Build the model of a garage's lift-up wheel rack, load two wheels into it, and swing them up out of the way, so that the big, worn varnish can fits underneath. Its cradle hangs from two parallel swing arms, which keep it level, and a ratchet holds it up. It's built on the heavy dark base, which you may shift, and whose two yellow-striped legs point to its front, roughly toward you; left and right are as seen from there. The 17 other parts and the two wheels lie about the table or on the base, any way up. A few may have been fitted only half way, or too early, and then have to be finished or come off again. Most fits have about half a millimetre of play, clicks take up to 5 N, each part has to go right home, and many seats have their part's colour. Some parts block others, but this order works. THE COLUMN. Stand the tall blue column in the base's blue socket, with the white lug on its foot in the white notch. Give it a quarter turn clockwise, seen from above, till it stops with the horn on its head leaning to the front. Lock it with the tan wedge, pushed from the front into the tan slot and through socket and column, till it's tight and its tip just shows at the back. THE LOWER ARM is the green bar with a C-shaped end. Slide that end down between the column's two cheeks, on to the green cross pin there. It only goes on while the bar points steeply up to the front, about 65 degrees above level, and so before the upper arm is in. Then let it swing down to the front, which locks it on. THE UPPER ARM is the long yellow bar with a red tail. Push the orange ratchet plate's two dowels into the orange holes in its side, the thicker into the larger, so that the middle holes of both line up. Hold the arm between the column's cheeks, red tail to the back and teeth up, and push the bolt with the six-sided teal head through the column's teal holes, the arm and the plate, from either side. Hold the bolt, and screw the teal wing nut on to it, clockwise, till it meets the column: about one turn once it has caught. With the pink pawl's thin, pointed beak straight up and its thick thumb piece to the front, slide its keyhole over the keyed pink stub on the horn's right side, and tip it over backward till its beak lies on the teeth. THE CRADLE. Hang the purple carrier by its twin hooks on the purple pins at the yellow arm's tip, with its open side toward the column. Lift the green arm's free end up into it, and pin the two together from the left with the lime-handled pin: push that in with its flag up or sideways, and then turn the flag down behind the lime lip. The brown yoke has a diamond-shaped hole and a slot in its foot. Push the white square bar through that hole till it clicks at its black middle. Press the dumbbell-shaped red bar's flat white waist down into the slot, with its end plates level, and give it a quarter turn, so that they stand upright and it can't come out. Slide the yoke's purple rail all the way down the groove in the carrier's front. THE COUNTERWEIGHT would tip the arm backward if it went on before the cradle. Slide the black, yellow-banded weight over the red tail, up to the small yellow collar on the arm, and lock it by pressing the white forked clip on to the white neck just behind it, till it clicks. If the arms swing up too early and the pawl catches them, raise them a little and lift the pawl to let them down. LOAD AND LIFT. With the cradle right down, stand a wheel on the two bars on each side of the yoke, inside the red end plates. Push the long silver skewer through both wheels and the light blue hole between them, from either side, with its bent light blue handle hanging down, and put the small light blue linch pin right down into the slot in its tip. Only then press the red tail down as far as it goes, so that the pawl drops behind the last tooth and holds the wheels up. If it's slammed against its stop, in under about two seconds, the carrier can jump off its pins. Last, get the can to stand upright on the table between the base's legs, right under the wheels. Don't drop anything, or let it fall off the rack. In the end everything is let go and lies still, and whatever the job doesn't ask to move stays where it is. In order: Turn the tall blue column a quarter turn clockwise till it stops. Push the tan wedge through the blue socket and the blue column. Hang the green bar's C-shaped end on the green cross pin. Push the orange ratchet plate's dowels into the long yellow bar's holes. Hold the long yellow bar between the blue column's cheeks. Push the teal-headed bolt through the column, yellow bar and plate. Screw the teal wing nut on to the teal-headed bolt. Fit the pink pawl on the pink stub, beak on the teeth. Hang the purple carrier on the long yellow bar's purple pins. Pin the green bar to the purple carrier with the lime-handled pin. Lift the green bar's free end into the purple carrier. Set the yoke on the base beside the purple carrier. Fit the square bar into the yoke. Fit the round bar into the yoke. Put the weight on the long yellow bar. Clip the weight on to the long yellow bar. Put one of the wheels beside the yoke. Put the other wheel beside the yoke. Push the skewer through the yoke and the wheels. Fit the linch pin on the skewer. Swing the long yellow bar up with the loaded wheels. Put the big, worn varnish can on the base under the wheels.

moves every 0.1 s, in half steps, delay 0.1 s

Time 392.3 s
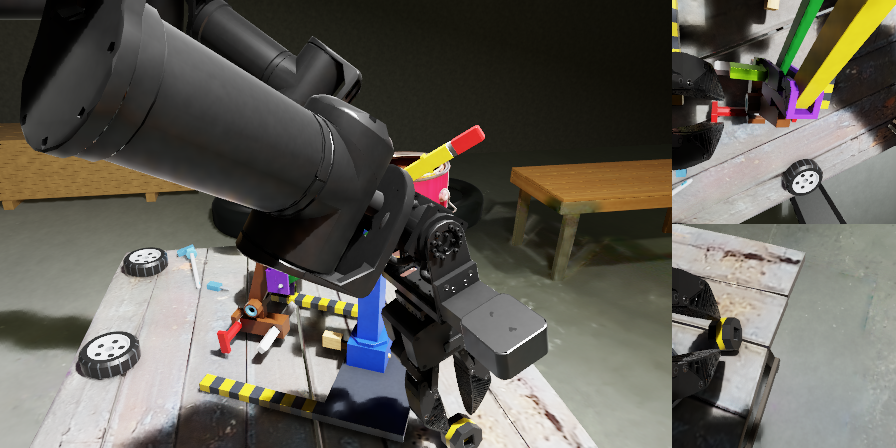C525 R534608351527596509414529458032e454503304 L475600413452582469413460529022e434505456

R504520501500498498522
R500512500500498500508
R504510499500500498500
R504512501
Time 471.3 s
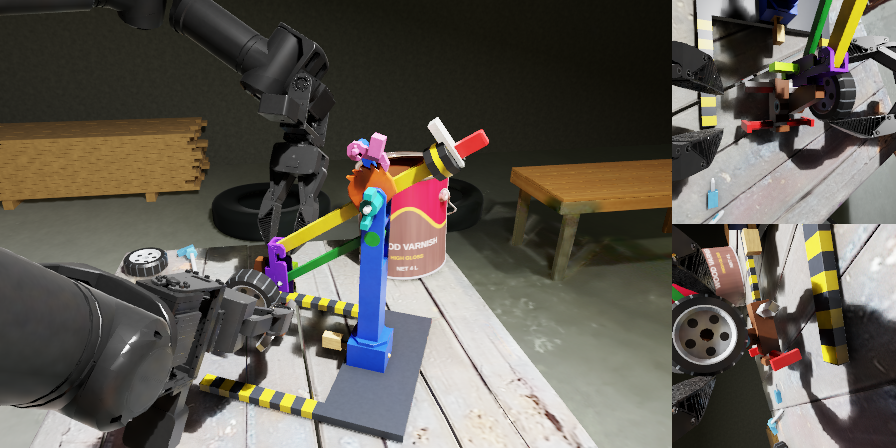C525 R473596394516545588406479528078e442507278 L480594425481584450407501537034e420501482

R485524511e507510514
R497504504
hold
hold
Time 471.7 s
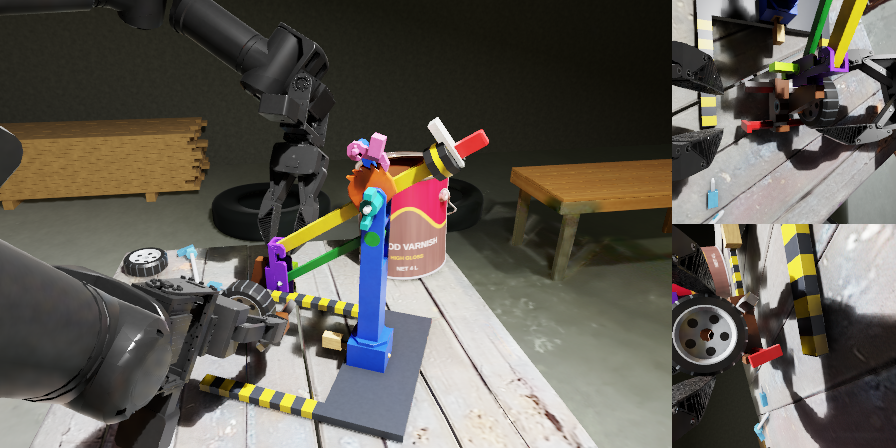C525 R471601396517548586407480530078e443508281 L480594425481584450407501537034e420501482

hold
R500500500
R498502502
R497502504
R495502503
R495502503502498498490
R493502503
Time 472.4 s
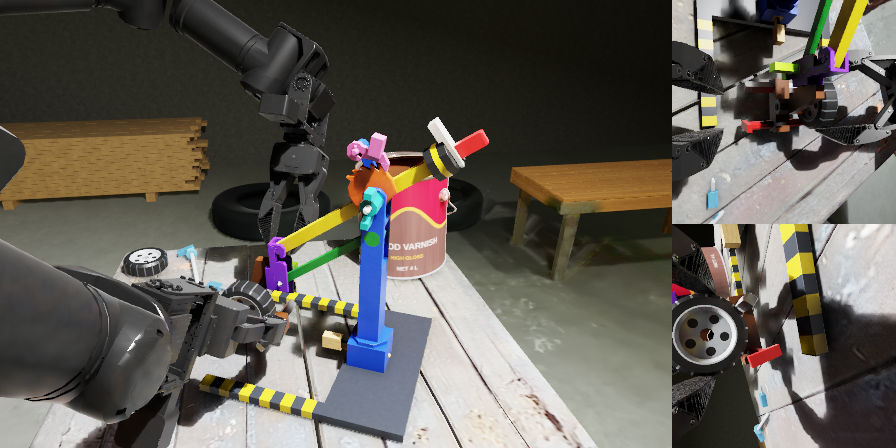C525 R471601396517548586407480530078e444509281 L480594425481584450407501537034e420501482

R495504503
R495504503
R495504503
R495504503
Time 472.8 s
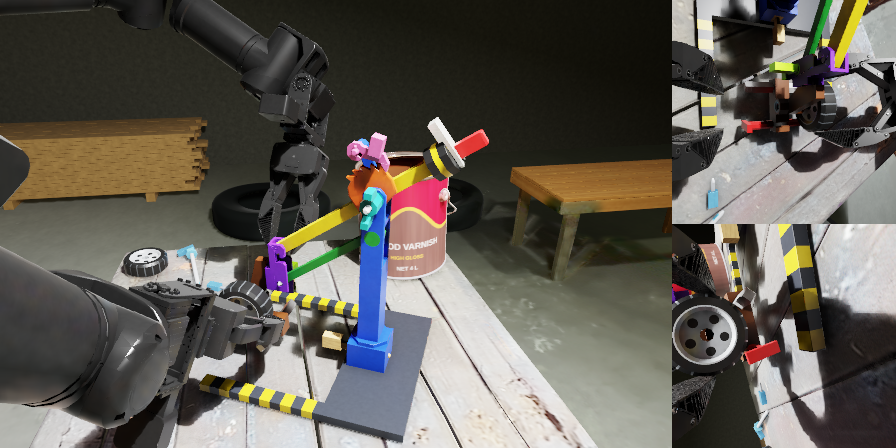C525 R470601397517547587407480529078e444510282 L480594425481584450407501537034e420501482

R495502503
R497502504
R498502502
R500504500
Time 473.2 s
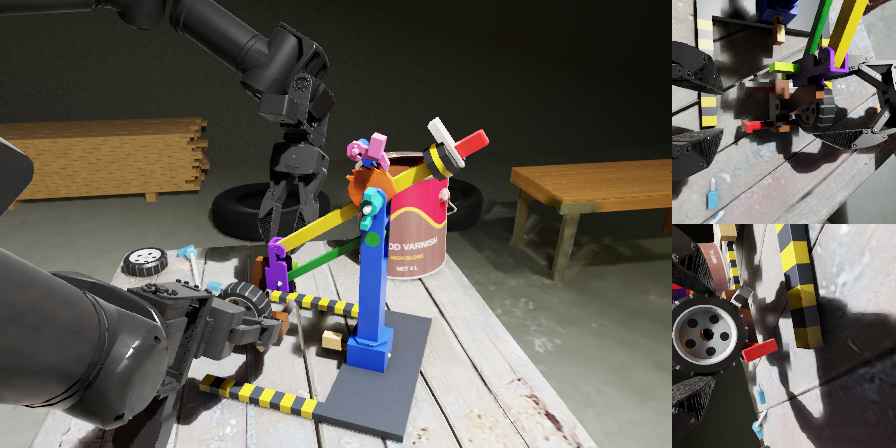C525 R469602397517547587407480529078e444510282 L480594425481584450407501537034e420501482

R502506498
hold
R500502502
R500502502
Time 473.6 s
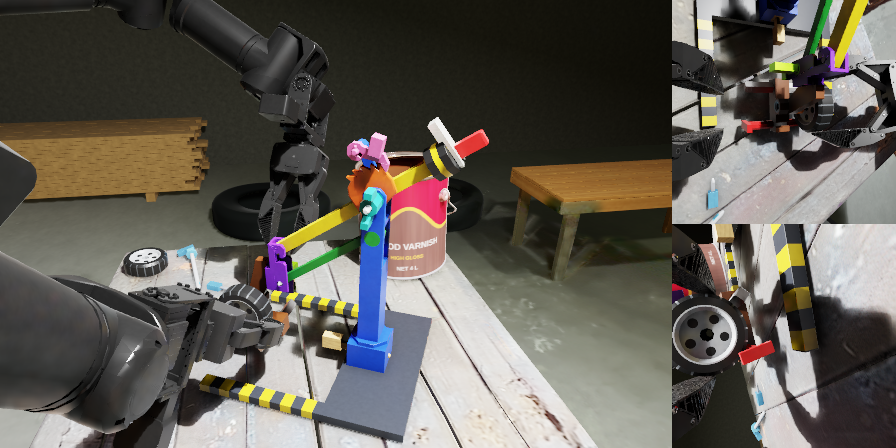C525 R470603397517547586407480530078e444510282 L480594425481584450407501537034e420501482

R502504500
hold
R500502500
R500502502
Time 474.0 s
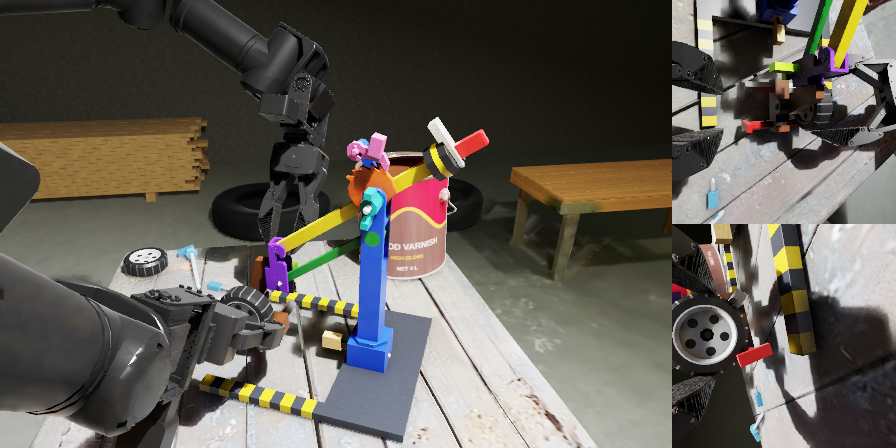C525 R470603397517547586407480529078e444511283 L480594425481584450407501537034e420501482

R502504500
hold
hold
hold
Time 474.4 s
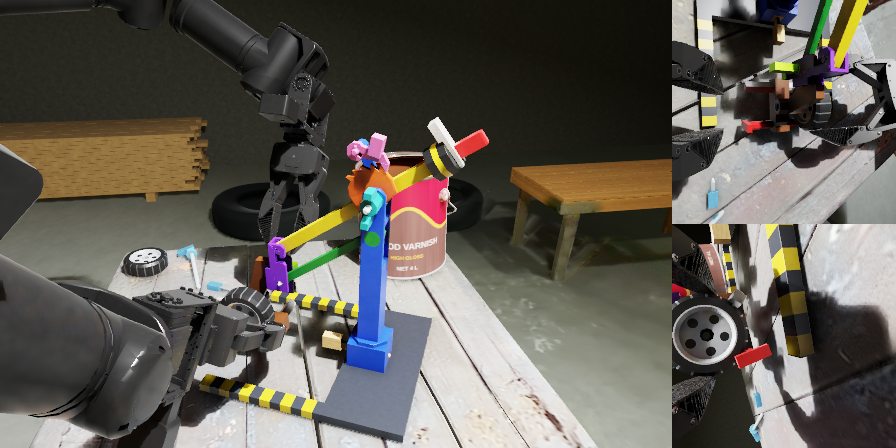C525 R470604397517547587407480529078e444511283 L480594425481584450407501537034e420501482

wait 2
R500500500502498500514
R500500500502498500513
R500502500500500500511
R498502502500500500506
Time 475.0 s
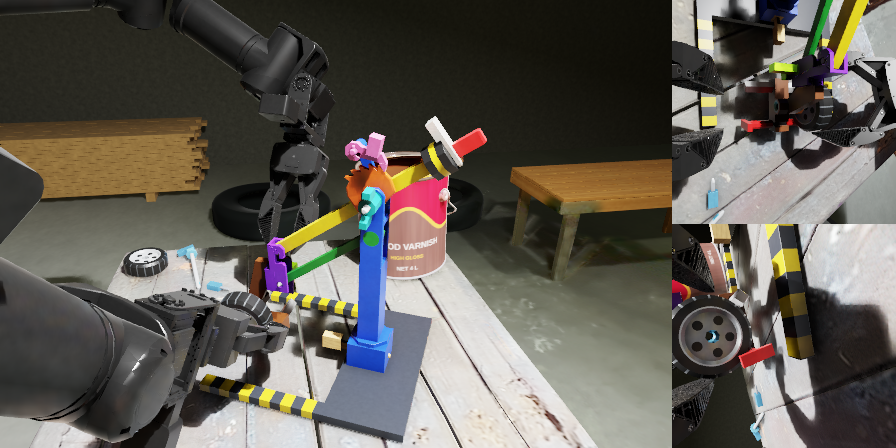C525 R471604397516546587406480529086e444512283 L480594425481584450407501537034e420501482

hold
hold
hold
hold
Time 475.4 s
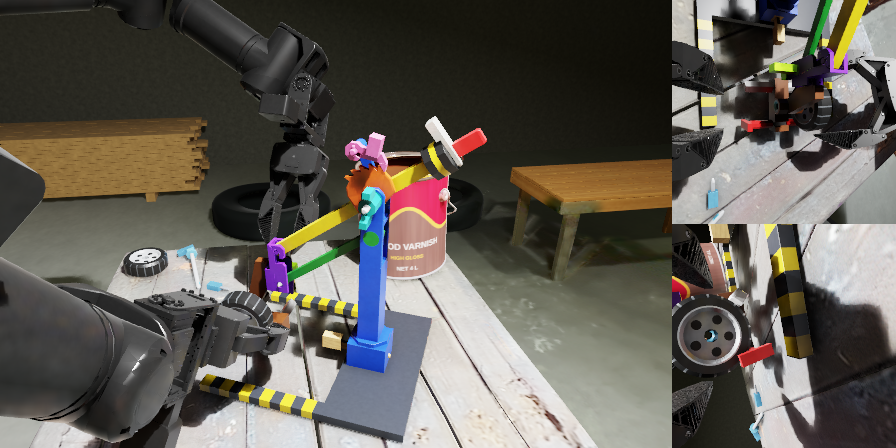C525 R470604397516546587406480528090e443511282 L480594425481584450407501537034e420501482

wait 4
R499490477e490486479
R490470441e471468445
R490462430e462462437
R496476460e477478462
R500490492
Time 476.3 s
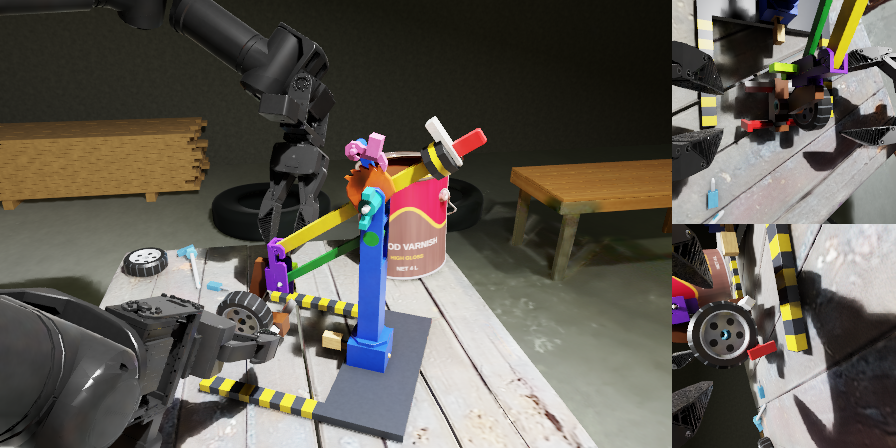C525 R468600388516546587406479528090e439507275 L480594425481584450407501537034e420500482

hold
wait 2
L500476500
L500450500
L502434500
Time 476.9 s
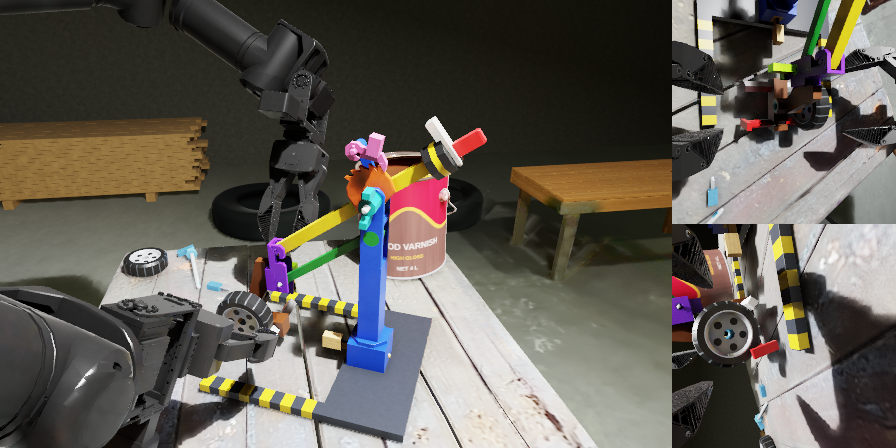C525 R468599387516546587406479528090e439507274 L480591425480584450407500537034e420499482

L502434500
L500458498
L500484498
hold
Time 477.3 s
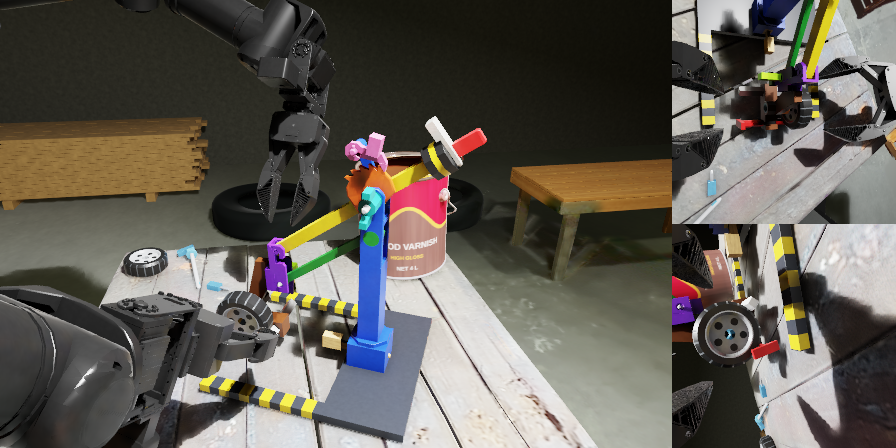C525 R468599387516546587406479528090e439507274 L480582425481584450407501537034e417494485

hold
L489510512e492506509
L462534543496500501500e471520531
L422566580493500503500e441538557
L375596609491500506500e411550575
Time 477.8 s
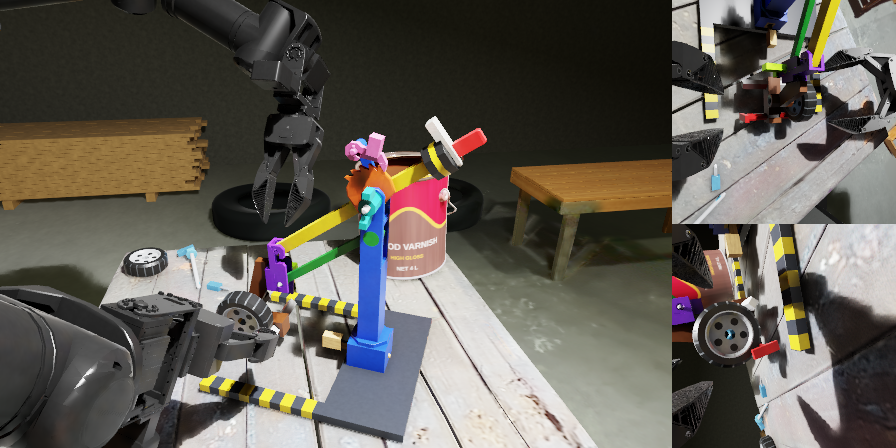C525 R468599387516546587406479528090e439507274 L476585430481584449407502538034e413496488

L331604614488500510500e385554580
L300600605487498512500e366550574
L288580582485498511500e361538561
L298556557483498511500e371526542
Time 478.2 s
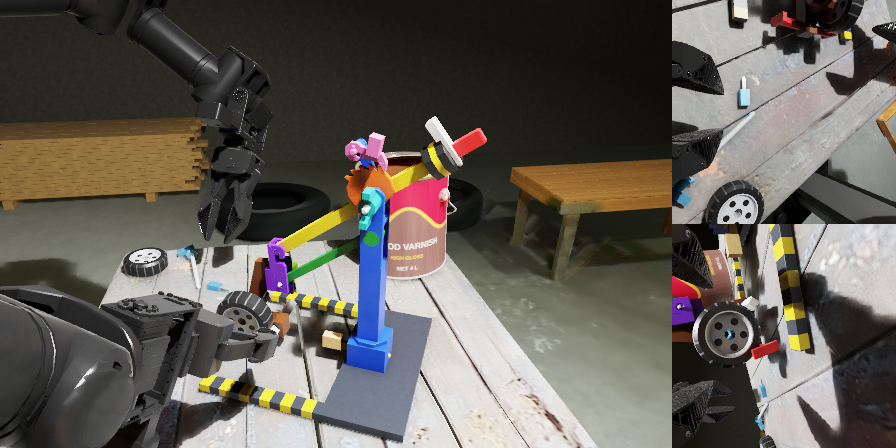C525 R468599387516546587406479528090e439507274 L448602450477580444408501539034e394504502

L335534535486498509500e394516527
L394518518492498507500e432508512
L456506503e472502504
L491500496
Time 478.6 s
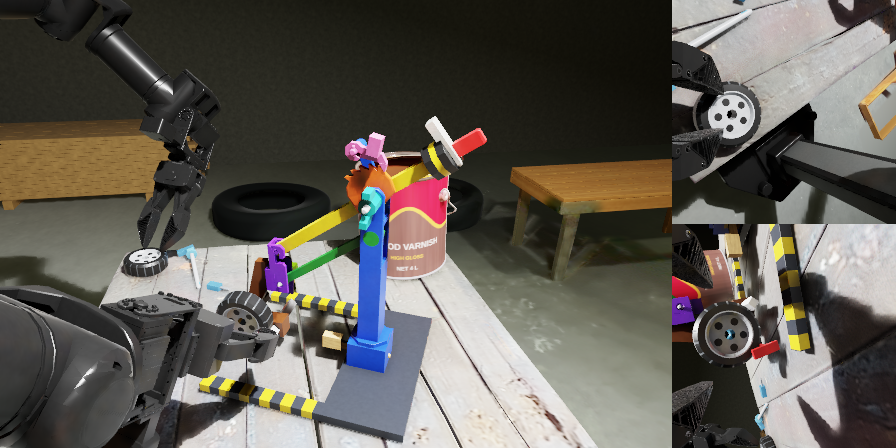C525 R468599387516546587406479528090e439507274 L415610459473573438407498538034e373508508

hold
hold
hold
L497504495498502500540
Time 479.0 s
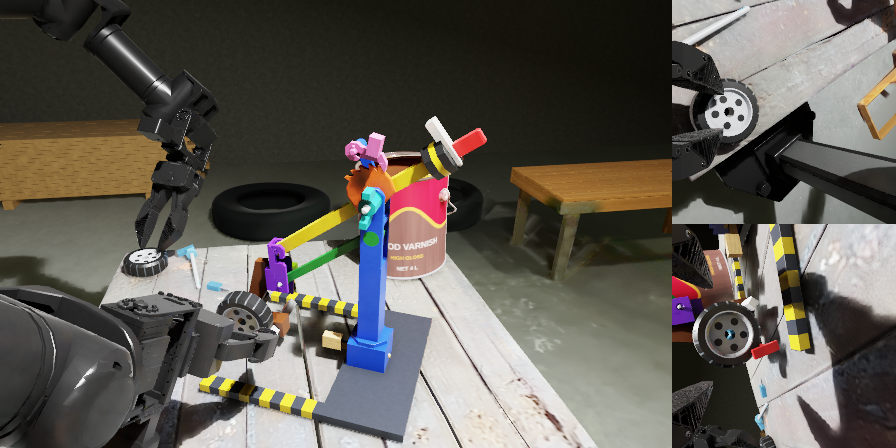C525 R468599387516546587406479528090e439507274 L414610458473573437407498538034e373508508

L494510491498504500540
L492514490498504500540
L493510492500502500530
L493510494500502502519
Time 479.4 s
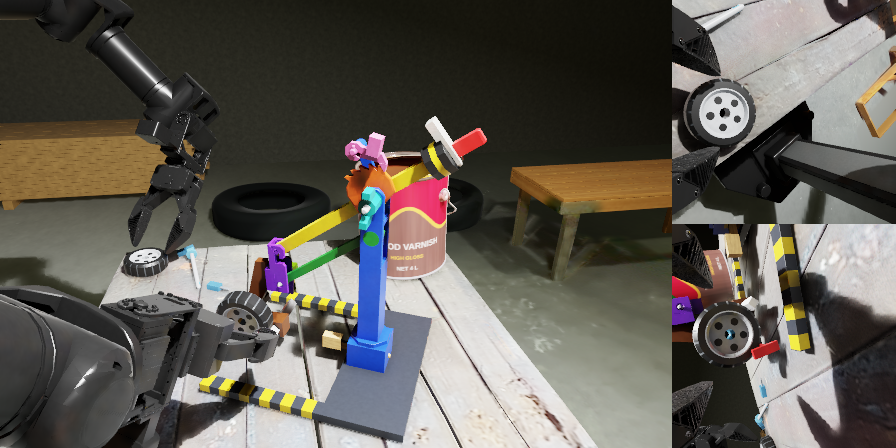C525 R468599387516546587406479528090e439507274 L414612457473572437408500540076e374508508

L494510491500502502510
L492510490500504500500
L491510492
L493508492
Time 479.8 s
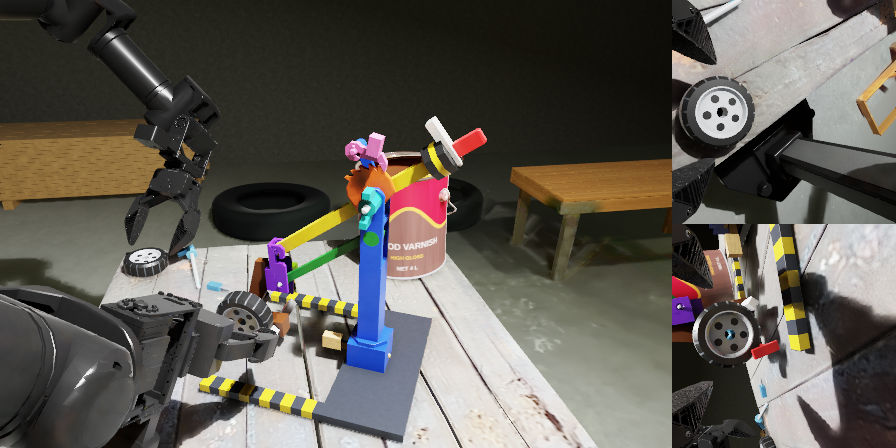C525 R468599387516546587406479528090e439507274 L413613455472573437409500541091e375509507

L493508494
L493508492
L493508492
L495506495
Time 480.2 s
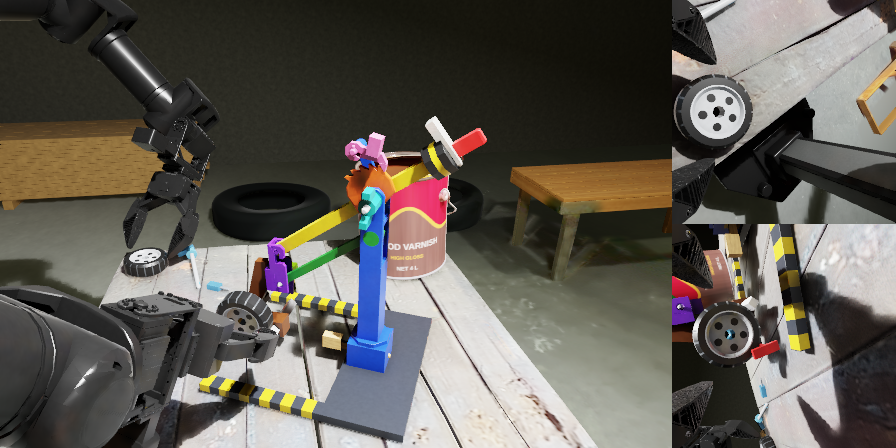C525 R468599387516546587406479528090e439507274 L413614454472573437409500541091e375509507

L495506495
L495508495
L493510492
L493508494
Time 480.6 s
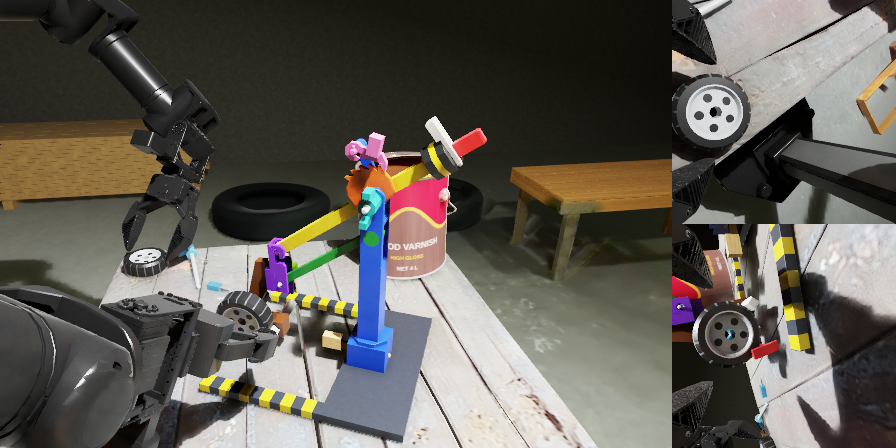C525 R468599387516546587406479528090e439507274 L412615453472573437409500541091e376509507

L493506494
L495508495
L493510492
L495508495
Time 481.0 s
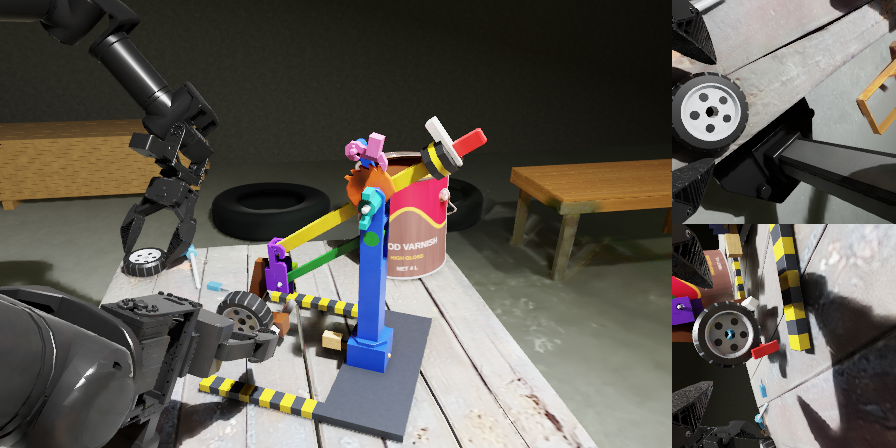C525 R468599387516546587406479528090e439507274 L412617452472572437409500541091e376510507

L496504497
L496502499
hold
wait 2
L498502500500500502460
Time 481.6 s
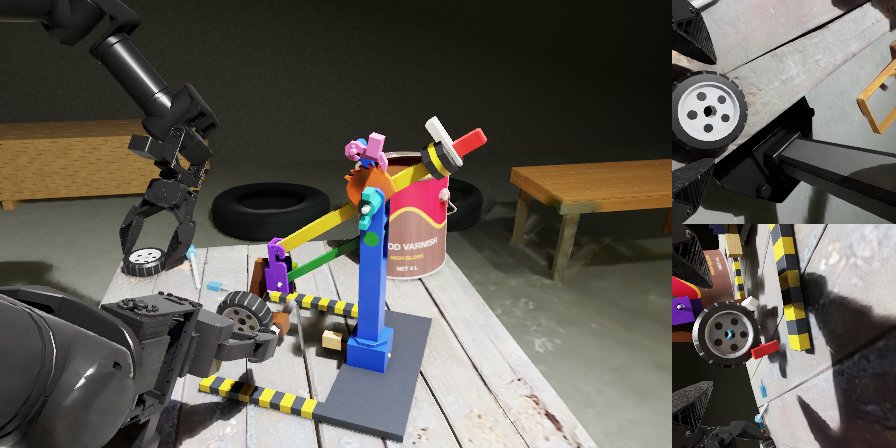C525 R468599387516546587406479528090e439507274 L411617452471572437409500541091e377510507

L498502500498500502460
L500500500500500500460
L500500500500500500460
L500500500500500500460
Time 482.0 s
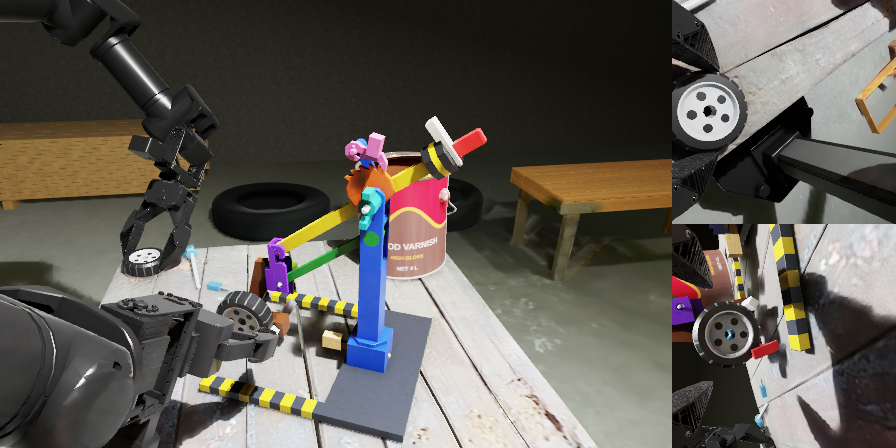C525 R468599387516546587406479528090e439507274 L411617452471572437409500541078e377510507

L500500500500500500460
L502486500
L504474501
L506438499
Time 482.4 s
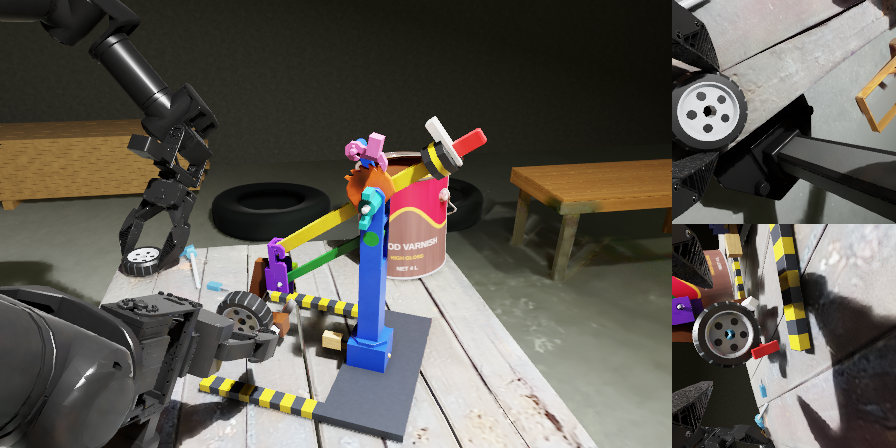C525 R468599387516546587406479528090e439507274 L410617452470572437409499542078e376510507

L508408500
L513392497
L513392497499500494490
L511394496
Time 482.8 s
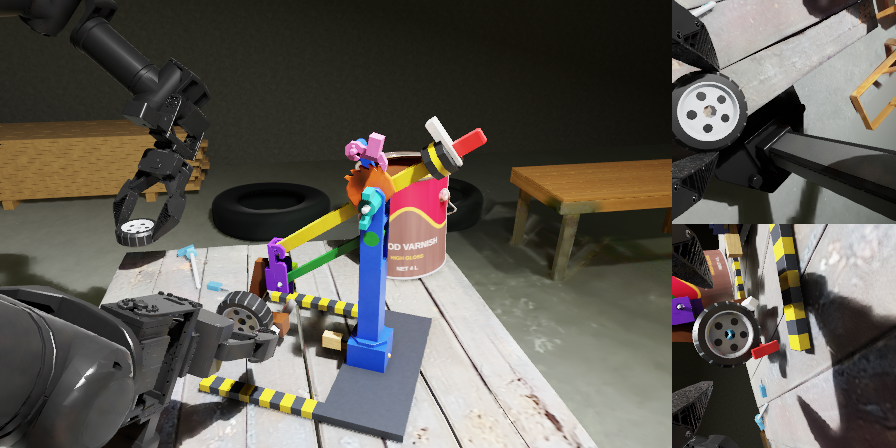C525 R468599387516546587406479528090e439507274 L410600452469572438409498542078e364505509

L511394498
L511394498
L511394498
L511434498
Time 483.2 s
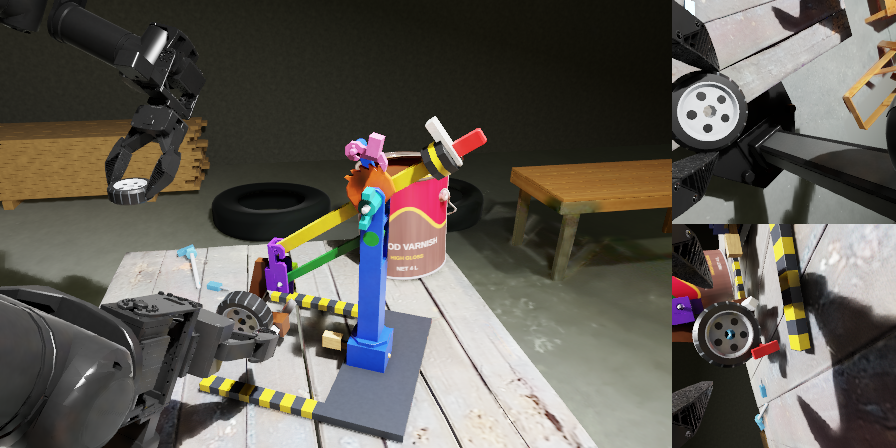C525 R468599387516546587406479528090e439507274 L410582452470572437409498542078e353504509

L508476500
L502496500
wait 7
L504502501e500500500
L510508502503498496490e504500501
